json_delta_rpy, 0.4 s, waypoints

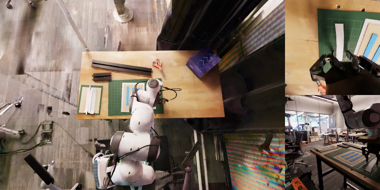R 527 -146 18, -1 0 -100, -7 100 0, 50. Camera 225 -60 1308, 24 -1 -97, -3 -100 0

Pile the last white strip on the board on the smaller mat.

{"arm": {"position": {"x": 0.9, "y": -0.5, "z": -8.8}, "rotation": {"roll": 0.0, "pitch": -0.1, "yaw": -0.1}, "grip": 0.53}}
